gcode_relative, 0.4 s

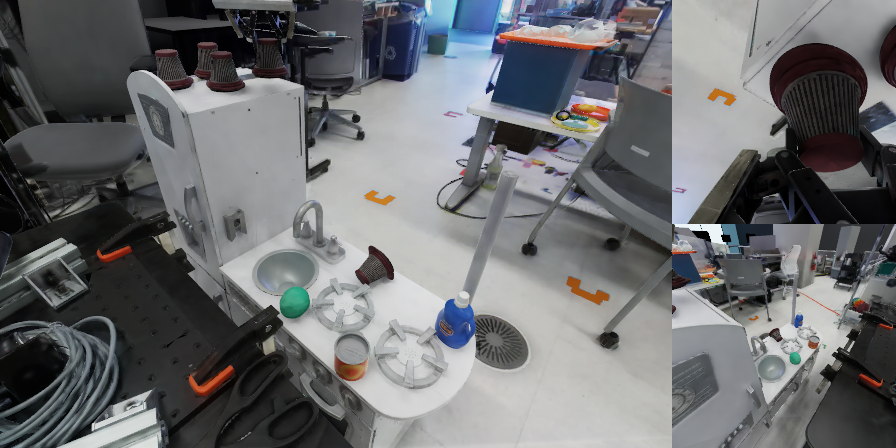R 723 352 465, 34 35 -87, -71 70 0, 49. Camera 232 -334 595, 59 56 -59, 70 -71 3

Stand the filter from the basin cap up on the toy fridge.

G91 G1 X1.3 Y2.2 Z-12.0 A0.0 B0.0 C0.0 S8.6
